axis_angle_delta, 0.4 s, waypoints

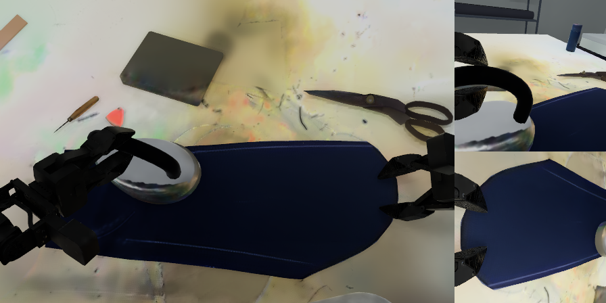R 380 -160 10, 2 65 -76, 100 -2 1, 51. L 430 274 145, 69 -53 -49, -49 15 -86, 29. Camera 157 -3 849, 34 14 -93, 4 -99 -14

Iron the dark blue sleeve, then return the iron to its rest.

right position: -0.2 -0.2 -0.4; rotation: -0.55 0.74 -0.39 0.9; gripper: 5.0
left position: -0.1 5.3 0.9; rotation: -0.89 -0.04 0.46 1.6; gripper: 0.0
